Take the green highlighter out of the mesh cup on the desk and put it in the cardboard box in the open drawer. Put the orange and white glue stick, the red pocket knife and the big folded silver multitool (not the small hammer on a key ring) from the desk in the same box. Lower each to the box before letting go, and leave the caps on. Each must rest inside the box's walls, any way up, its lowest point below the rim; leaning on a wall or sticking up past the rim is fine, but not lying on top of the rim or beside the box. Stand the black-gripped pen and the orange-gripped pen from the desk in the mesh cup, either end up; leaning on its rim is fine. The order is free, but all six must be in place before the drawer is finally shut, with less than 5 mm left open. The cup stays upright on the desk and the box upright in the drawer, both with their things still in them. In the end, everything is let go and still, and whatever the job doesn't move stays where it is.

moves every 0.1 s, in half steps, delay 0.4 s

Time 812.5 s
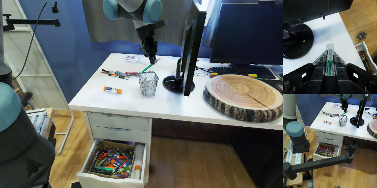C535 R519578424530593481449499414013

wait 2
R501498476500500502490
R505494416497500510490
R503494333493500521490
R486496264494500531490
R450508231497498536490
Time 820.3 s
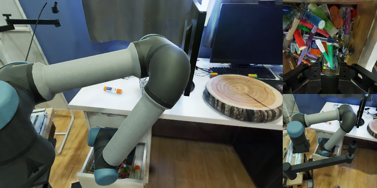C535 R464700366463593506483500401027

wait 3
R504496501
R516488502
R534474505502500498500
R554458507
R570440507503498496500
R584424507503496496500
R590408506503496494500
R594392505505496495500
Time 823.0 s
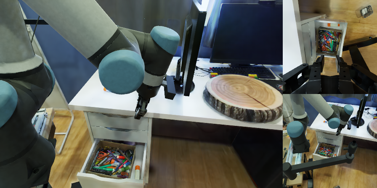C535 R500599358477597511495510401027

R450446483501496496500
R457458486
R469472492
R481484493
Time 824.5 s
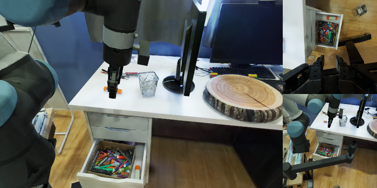C535 R483573352482598511500511401027

R606492644491498493500
R603508679491498491500
R590528712491498491500
R566550741493498491500
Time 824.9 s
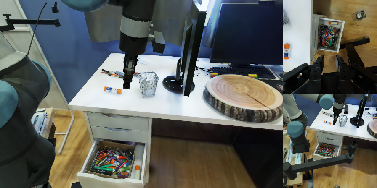C535 R495569362483598507501507400027

R535574761495498491500
R501594773495498489500
R468610768497498490500
R437620754499500490500
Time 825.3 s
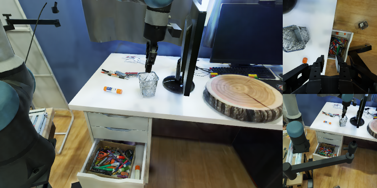C535 R512571395488599501503502400027

R414622729501500490500
R403616697501500492500
R404604657501498494500
R418584614
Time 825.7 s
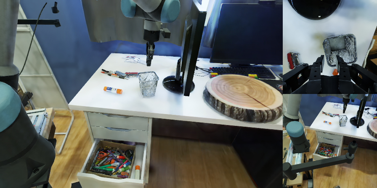C535 R512588442494600499504499400027

R446554569
R476526531
R495508509
hold
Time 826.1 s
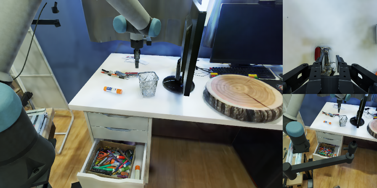C535 R495607476499600499505499400027

hold
hold
hold
hold
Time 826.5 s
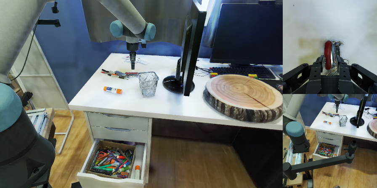C535 R491612482499600499505499400027

R497508506
R495514509500498498500
R492522511
R495522509
R497524506
R499522504
R498516500
R498516500
R498514500
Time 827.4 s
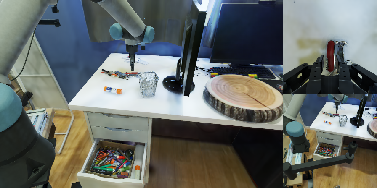C535 R490616484500600500506500400027

R500514500
R500510498
R500508498
R500508500
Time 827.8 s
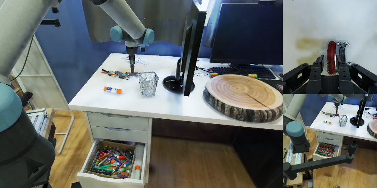C535 R490619484500600500506500400027

R500508502
R499506506
R499504508
R497504508
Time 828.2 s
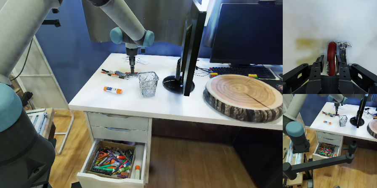C535 R490621484500600500506500400027

R497504504
R497504504
R497504504
R497504504
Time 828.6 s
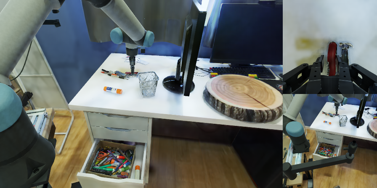C535 R490621486501600500506500400027

R497504504
R498504502
R498504502
R496504501
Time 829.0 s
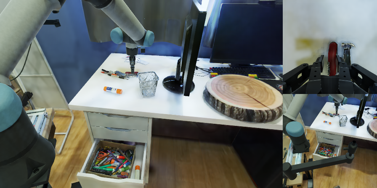C535 R490621487501600500506500400027

R496504501
R496506499
R498506498
R498506498500500502519
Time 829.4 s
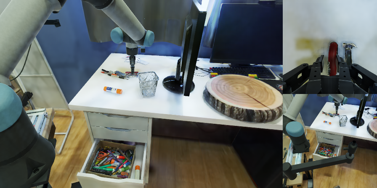C535 R490621488501600500506500400027

R498508498500500502519
R497508495500500502518
R499508496500500500505
R500506498
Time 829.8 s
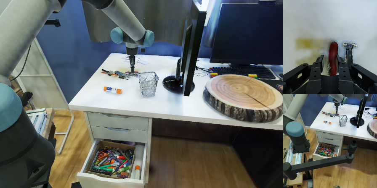C535 R490621488501600500506500400027

R500506500
R500506500
R500504500
hold
